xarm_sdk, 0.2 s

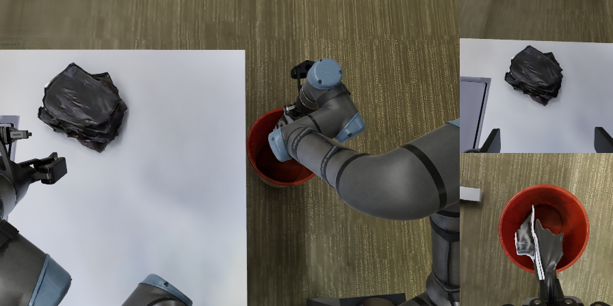R 592 -212 -103, 1 3 -100, 6 -100 -2, 9. L 378 366 435, 51 1 -86, -2 -100 -2, 88. Camera 150 40 1248, 25 -2 -97, -8 -100 0
right.set_servo_cartesian([592.5, -211.6, -102.8, -178.6, -0.5, 3.2])
right.set_gripper_position(84)
left.set_servo_cartesian([378.0, 366.0, 434.9, -178.5, -30.6, -1.7])
left.set_gripper_position(850)

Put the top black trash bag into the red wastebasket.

right.set_servo_cartesian([590.0, -215.0, -185.8, -179.8, -0.1, 4.8])
right.set_gripper_position(4)
